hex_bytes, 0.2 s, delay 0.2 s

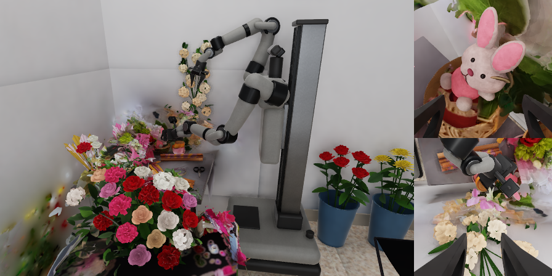R -66 204 1405, -29 96 4, -95 -29 13, 34. L -242 529 1457, -61 49 63, 77 18 61, 77. Camera 631, 0 34 94, 100 0 0

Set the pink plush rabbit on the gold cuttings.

8008008008008008009D58168008187F97F8801231
